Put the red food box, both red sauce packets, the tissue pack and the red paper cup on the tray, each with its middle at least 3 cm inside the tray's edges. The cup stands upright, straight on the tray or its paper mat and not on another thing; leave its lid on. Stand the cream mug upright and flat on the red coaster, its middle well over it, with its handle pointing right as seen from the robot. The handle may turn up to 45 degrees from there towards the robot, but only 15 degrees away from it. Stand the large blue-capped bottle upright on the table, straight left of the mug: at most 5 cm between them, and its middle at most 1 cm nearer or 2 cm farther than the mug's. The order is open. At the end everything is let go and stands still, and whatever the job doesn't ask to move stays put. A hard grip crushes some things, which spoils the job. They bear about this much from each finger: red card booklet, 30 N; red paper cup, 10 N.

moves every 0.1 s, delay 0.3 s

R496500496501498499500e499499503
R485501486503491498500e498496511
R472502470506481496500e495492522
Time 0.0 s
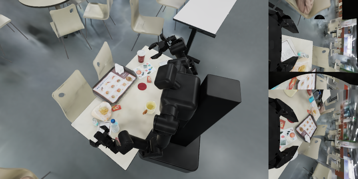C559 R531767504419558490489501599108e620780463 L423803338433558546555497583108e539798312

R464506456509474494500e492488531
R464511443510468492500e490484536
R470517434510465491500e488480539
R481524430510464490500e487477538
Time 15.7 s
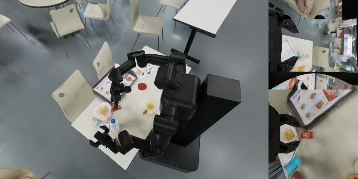C559 R455817400476597490537500407068e515741464 L423803338433558546555497583108e539798312

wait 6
R498506499
R497512499
R498514498500501500500
R499515498
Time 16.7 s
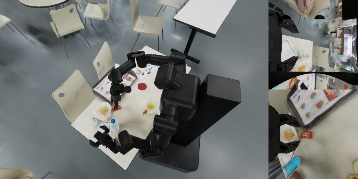C559 R455818400476597490538500407068e515741463 L423803338433558546555497583108e539798312

R500511498
R499511499
R497513499
R499511499
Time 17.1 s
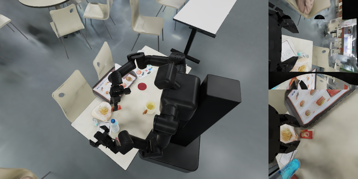C559 R453823400476596490537500407068e515743462 L423803338433558546555497583108e539798312

R500508499
R499508499
R499508499
R499506499e498496498
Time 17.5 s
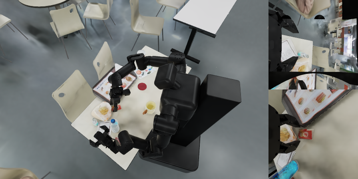C559 R453826399476597490537500407068e515744460 L423803338433558546555497583108e539798312

R500504501501501500492e498495500
R499501503501501500492
R500501502501500500484
R500500501501500500484
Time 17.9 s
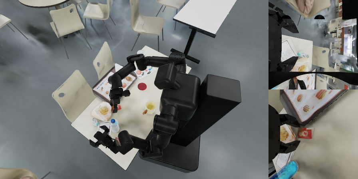C559 R452829398476597489537499407067e514744459 L423803338433558546555497583108e539798312

R500500501501500500484
R500500500500500500484
R500500500500500500484
R500500500500500500485
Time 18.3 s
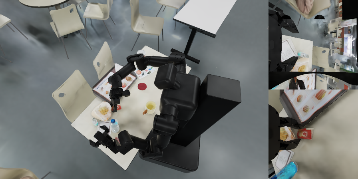C559 R452829399476597490536500407048e514744459 L423803338433558546555497583108e539798312

R500500500500500500486
R500500500500500500492
R500500500500500500492
R500494500500500500492
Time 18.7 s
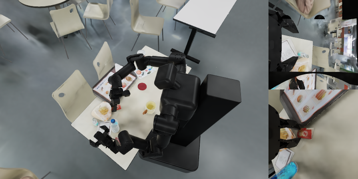C559 R452829399476597490536500407042e514744459 L423803338433558546555497583108e539798312

R500488500
R499487501
R498486500
R499484500
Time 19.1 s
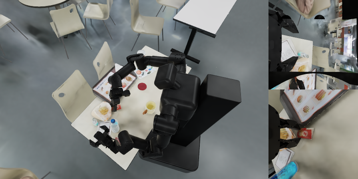C559 R453827399477597491536500407042e514743460 L423803338433558546555497583108e539798312

R499483499
R498483499
R498483499
R498483500
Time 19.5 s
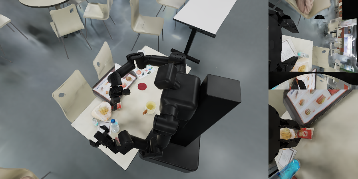C559 R453822399477597491536500407042e514741461 L423803338433558546555497583108e539798312

R499486500
R499486500
R499484499
R498483499e498486503
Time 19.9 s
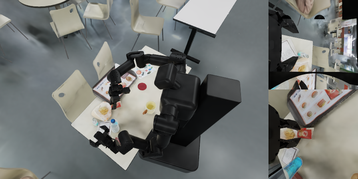C559 R452817399477597491536500407042e513738461 L423803338433558546555497583108e539798312

R498483499e498486503
R498484501
R499484501
R500484501
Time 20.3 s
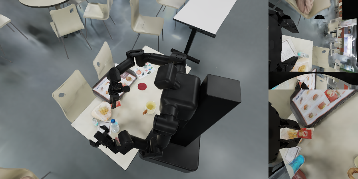C559 R452811399477597490536499407042e513735462 L423803338433558546555497583108e539798312

R499487501
R499493500
R500497500
hold
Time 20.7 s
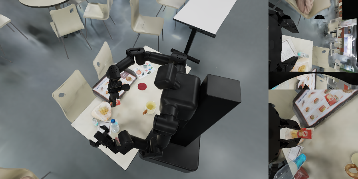C559 R452805399476597490536500407042e512731463 L423803338433558546555497583108e539798312

hold
hold
hold
R493499503498503500490e501501502
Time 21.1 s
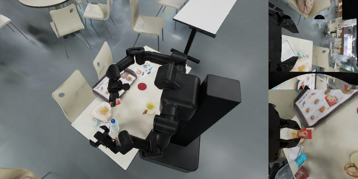C559 R452804399476597491536500407042e512731463 L423803338433558546555497583108e539798312

R476499513492512500490e503505507
R455500531486524500490e507511514
R442504554482533500490e511515519
R439509574480538501490e514517522
R445514590481539501490e515517522
R458518594484536501490e514515519
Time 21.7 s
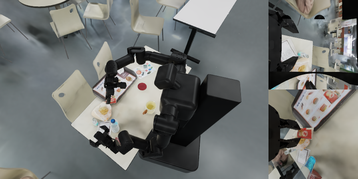C559 R436804410471594481508483402042e515734467 L423803338433558546555497583108e539798312

R473518583488530501490e512512515
R487514555493518500490e508508509
R497507522497507500490e503504503
hold
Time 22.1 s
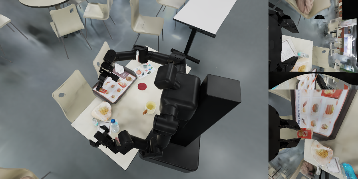C559 R418810447458588479462461416042e520739474 L423803338433558546555497583108e539798312

R500501498
hold
hold
hold
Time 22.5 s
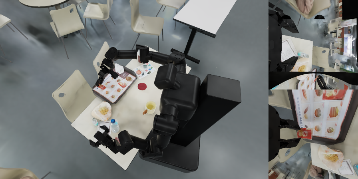C559 R417811452456587479457459419042e521740476 L423803338433558546555497583108e539798312

hold
R500506499
R500512499
R501516500
R502517501
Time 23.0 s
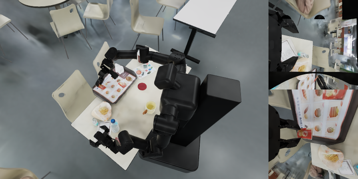C559 R417812452456587479457459420042e521741476 L423803338433558546555497583108e539798312

R501513501
R501514501
R501515501
R501512501
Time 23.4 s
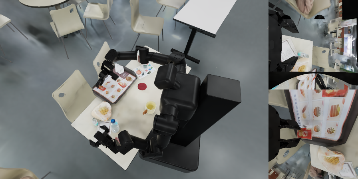C559 R417816452456587478457459420042e521742475 L423803338433558546555497583108e539798312

R501510501
R501510501
R501509501
R501508501
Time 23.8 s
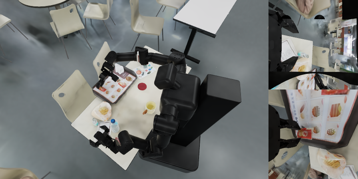C559 R417821452456587478457459420042e520743473 L423803338433558546555497583108e539798312

R501505501500500500525
R501503502500500500525
R501502502500500500520
R501502501500500499508
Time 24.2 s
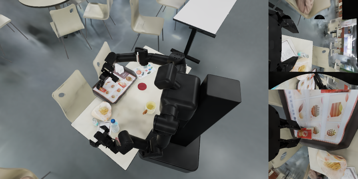C559 R417823452456587478457458420043e520743472 L423803338433558546555497583108e539798312

R501502502
hold
hold
hold
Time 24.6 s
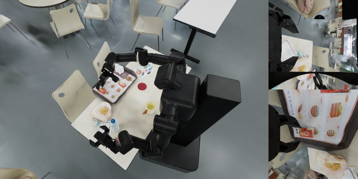C559 R417824452456587478457458420065e519743472 L423803338433558546555497583108e539798312

R503495502
R505489503
R504490502
R504491501500500501525
R506489502500500500525
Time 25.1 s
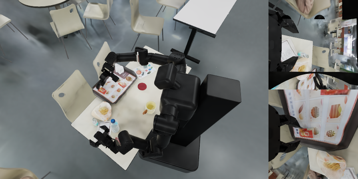C559 R418823453457588478457459420065e520743473 L423803338433558546555497583108e539798312

R506487503499500500519
R506487503499500500507
R507488502
R506488502
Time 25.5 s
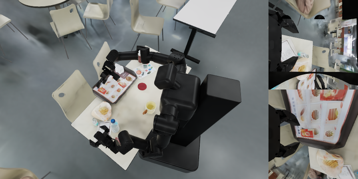C559 R420817454457587479457459420089e524744478 L423803338433558546555497583108e539798312

R503492501
R501497501
hold
hold
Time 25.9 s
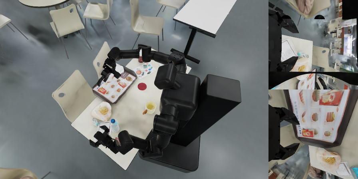C559 R422813455457588478457459420090e526744482 L423803338433558546555497583108e539798312

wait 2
R503500502e504502504
R511500508498499500500e511501512
R522500516495498500500e520500522
R536500524492498500500e530499531
R549498528490497499500e540497536
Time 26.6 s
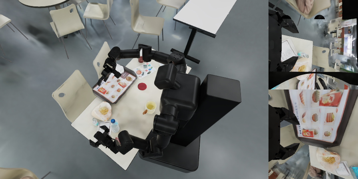C559 R424812455456587476458457420090e530744485 L423803338433558546555497583108e539798312

R562495530489497498500e547493538
R571490528487497497500e554488537
R580485524485497497500e559484534
R583479518484498496500e563480529
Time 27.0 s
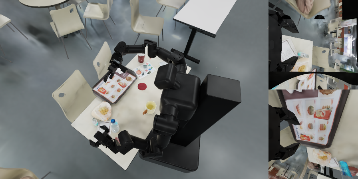C559 R443810465458582462461445426090e545741497 L423803338433558546555497583108e539798312

R585474512484498496500e563477522
R582469506484499496500e562475515
R576466501484501496500e558474509
R565466498485502497500e552475504
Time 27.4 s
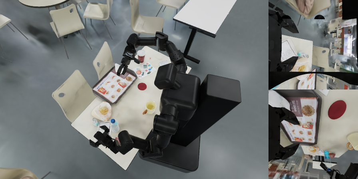C559 R471801471462573443462432438090e566735508 L423803338433558546555497583108e539798312

R554470496488501497500e541478500
R539475496491501498500e530484498
R521484497494501499500e518490498
R508494499e507496499
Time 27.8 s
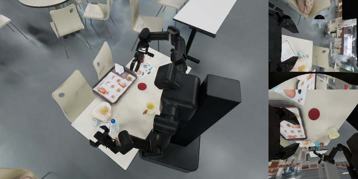C559 R500786470464560428458421455090e587726511 L423803338433558546555497583108e539798312

R502499499
hold
hold
hold
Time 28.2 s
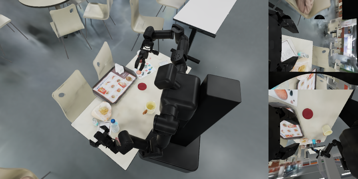C559 R508781469464555425457419461090e595722511 L423803338433558546555497583108e539798312

R508509505500503497500e506498499
R532536521502509487500e518492497
R569567541504517473500e530484493
R609583554506523463500e538473489
R644578558509527457500e539462484
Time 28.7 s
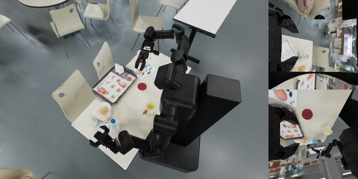C559 R513786472464558427449422463090e599719510 L423803338433558546555497583108e539798312

R596543534506516473500e522474489
R604525527506515473500e516471488
R630517532508519467500e516462484
R599509522506512476500e510473488
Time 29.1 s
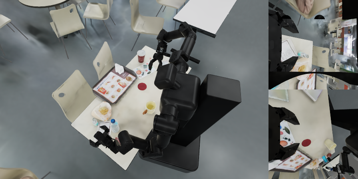C559 R557814491478579443411460479090e611708505 L423803338433558546555497583108e539798312

R574498514505509483500e504478491
R560495511505508486500e503481492
R540496506503504490500e502488495
R509499501
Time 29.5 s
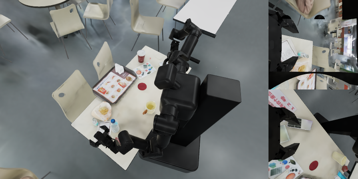C559 R592817500494587452401489494090e615699501 L423803338433558546555497583108e539798312

hold
hold
hold
R500506496
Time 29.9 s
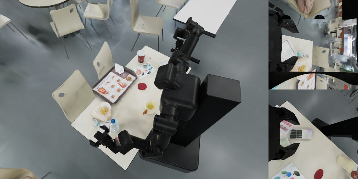C559 R604816502501589455400500499090e616695499 L423803338433558546555497583108e539798312

R500511494500501500500
R501513491
R501513491
R500512491499501500500
R500511492
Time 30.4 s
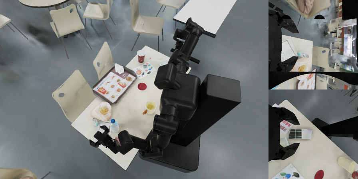C559 R604819500501589455400500499090e616695499 L423803338433558546555497583108e539798312

R500512493
R500511493
R500509493
R500509495
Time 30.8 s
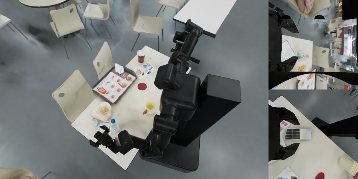C559 R604824498500589455400501500090e616697500 L423803338433558546555497583108e539798312

R500506497
R500504497
R500504497
R500503498500500501492
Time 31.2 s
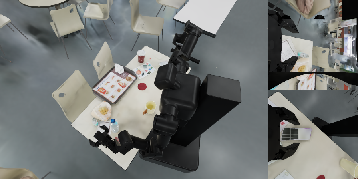C559 R604827495500589454400501500090e615699501 L423803338433558546555497583108e539798312

R500501499500500501492
R500500500500500500484
R500500500500500500484
R500500500500500500484
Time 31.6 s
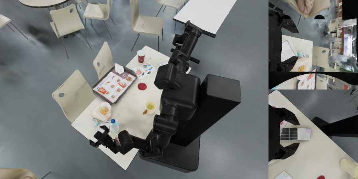C559 R604828495500589454400500500087e615700501 L423803338433558546555497583108e539798312

R500500500500500500484
R500500500500500500484
R500500500500500500484
R500500500500500500484
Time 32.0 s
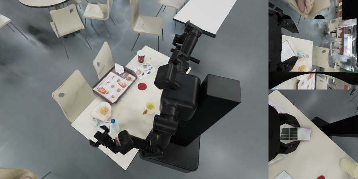C559 R604828495500589454400500500065e615700501 L423803338433558546555497583108e539798312

R500500500500500500484
R500500500500500500492
R500500500500500500492
R500496500500500500492
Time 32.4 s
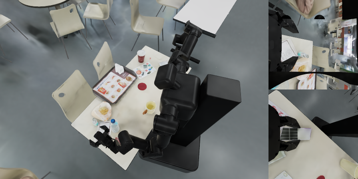C559 R604828495500589454400500500058e615699501 L423803338433558546555497583108e539798312

R500491500
R500486500
R500485500
R500485500
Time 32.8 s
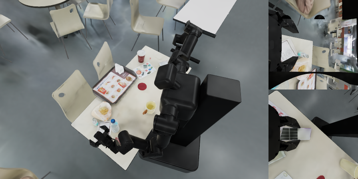C559 R605827495500589454400500500058e616699501 L423803338433558546555497583108e539798312

R499488500
R499494500
hold
hold
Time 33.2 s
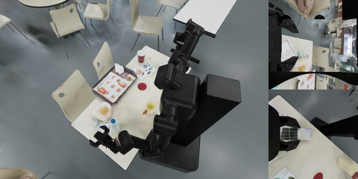C559 R605822495500589454400500500058e617695499 L423803338433558546555497583108e539798312

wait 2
R495501499e500500500
R479503494500496502490e501502500
R458505488501492504490e502505501
R438503481501489506490e502508502
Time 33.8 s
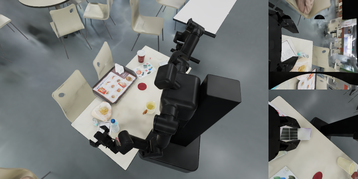C559 R604821494500589454400500500058e617695498 L423803338433558546555497583108e539798312

R429497475501487507490e501510503
R426488471501485507490e501511504
R430480468502484506490e501511503
R438473467503484505490e500510503
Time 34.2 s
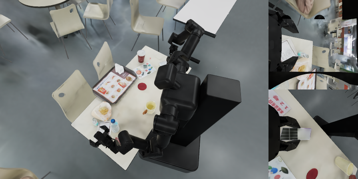C559 R584822488503590456401496486058e617697499 L423803338433558546555497583108e539798312

R451470467504485504490e500508502
R465471472504487503490e500507502
R477476479503490502490e500506502
R486485488502494502490e500504501
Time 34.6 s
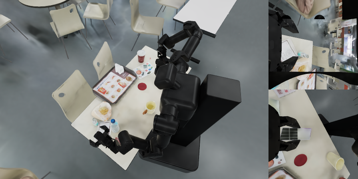C559 R563814477508592460406493466058e618700500 L423803338433558546555497583108e539798312

R493494495501497501490e500502501
R497499499
hold
hold
